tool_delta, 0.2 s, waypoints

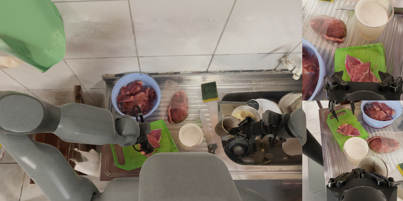R 299 896 200, -46 88 8, 19 1 98, 4. L -3 1035 207, 32 94 12, 29 3 -96, 89. Camera 1166, 0 94 35, 100 0 0

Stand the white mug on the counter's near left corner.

R508480488506493484496 L499500501500500500501
